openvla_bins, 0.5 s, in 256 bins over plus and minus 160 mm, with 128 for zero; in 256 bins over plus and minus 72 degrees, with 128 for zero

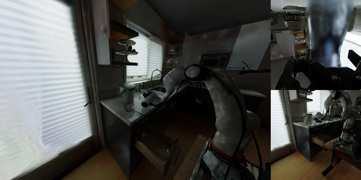R 192 42 1052, 30 -30 90, -95 -11 28, 89. Camera 469, 3 -96 -29

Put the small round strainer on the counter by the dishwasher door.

127 143 54 99 118 128 255
